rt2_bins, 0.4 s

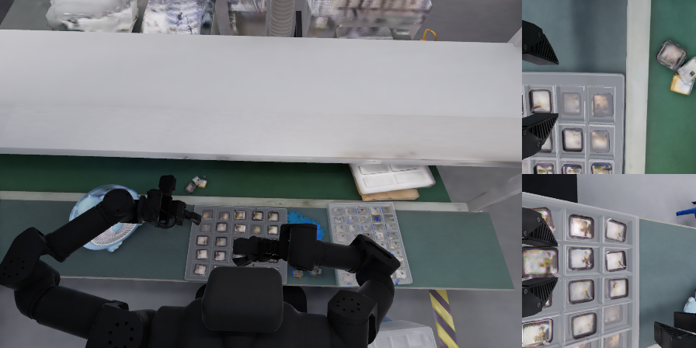R 230 48 68, 1 58 -82, 100 -1 0, 39. L 337 233 105, 0 -17 -99, 0 -99 17, 60. Camera 68 -34 1157, 41 0 -91, 3 -100 1

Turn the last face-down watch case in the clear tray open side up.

0 126 130 123 115 128 128 188 127 127 125 143 128 128 113
